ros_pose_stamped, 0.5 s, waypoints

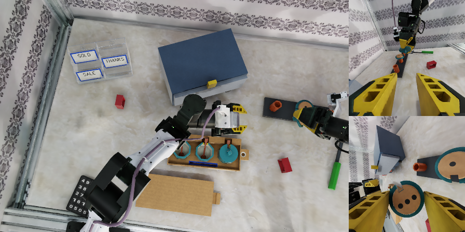R 434 -272 129, 35 73 -59, -2 -62 -78, 59. L 400 -93 154, 14 -98 -15, -98 -12 -14, 33. Camera 188 83 946, 24 3 -97, 13 -99 0
right_pose: {position: {x: 0.4343, y: -0.2722, z: 0.1291}, orientation: {x: -0.887, y: 0.085, z: -0.155, w: 0.428}}
right_gripper: {position: 0.0591}
left_pose: {position: {x: 0.3996, y: -0.0934, z: 0.1536}, orientation: {x: 0.535, y: -0.535, z: 0.522, w: 0.393}}
left_gripper: {position: 0.0332}

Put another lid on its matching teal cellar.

right_pose: {position: {x: 0.4237, y: -0.2130, z: 0.1780}, orientation: {x: -0.776, y: 0.186, z: -0.115, w: 0.592}}
right_gripper: {position: 0.0181}
left_pose: {position: {x: 0.3970, y: -0.0984, z: 0.1711}, orientation: {x: 0.511, y: -0.535, z: 0.544, w: 0.396}}
left_gripper: {position: 0.0338}
